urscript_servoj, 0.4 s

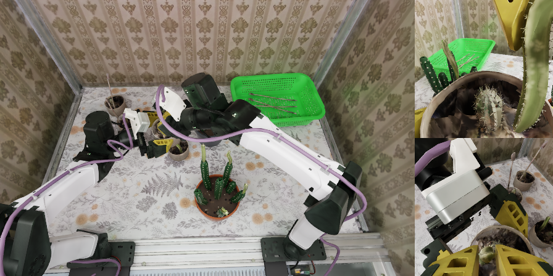R joints 48 96 99 -37 -17 -14, 288 90 322, 32 77 -55, 94 -35 5, 12. L joints -12 75 40 24 58 11, 310 95 254, 34 -93 -11, -94 -34 -1, 82. Camera -91 -12 840, 54 -3 -84, -3 -100 2
servoj([0.8350, 1.6835, 1.7198, -0.6375, -0.2888, -0.2504]) # right
rq_move(222) # right
servoj([-0.2073, 1.3146, 0.6911, 0.4200, 1.0037, 0.1846]) # left
rq_move(30) # left

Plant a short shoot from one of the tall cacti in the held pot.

servoj([0.8471, 1.6898, 1.7142, -0.6308, -0.2865, -0.2476]) # right
rq_move(237) # right
servoj([-0.2073, 1.3146, 0.6910, 0.4129, 1.0036, 0.1846]) # left
rq_move(60) # left
